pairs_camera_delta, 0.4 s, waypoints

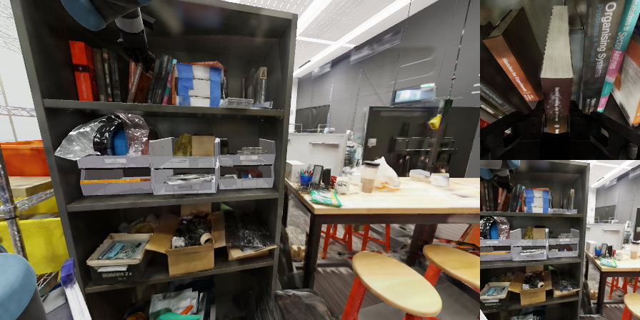R -403 -386 626, -32 33 89, 92 35 20, 20. Camera 291, 0 -98 -20

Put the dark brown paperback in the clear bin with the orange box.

position x=+1 y=+11 z=-106 rotation rx=+1.2 ry=+3.3 rz=-2.0 grip=-19
